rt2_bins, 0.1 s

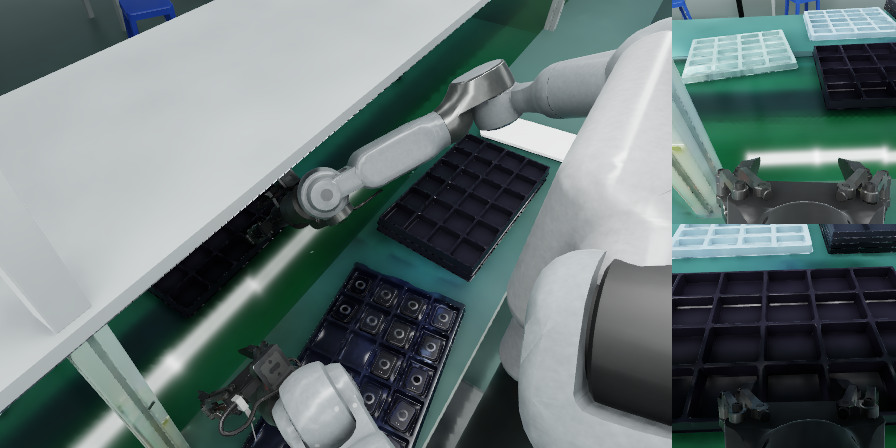R 650 -62 24, 67 0 -74, -1 -100 0, 79. L 428 266 107, 78 -4 -63, -6 -100 0, 89. Camera 74 453 826, 39 -57 -72, -83 -56 0

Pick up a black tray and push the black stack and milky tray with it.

0 117 128 128 128 126 127 145 129 127 127 128 128 128 0
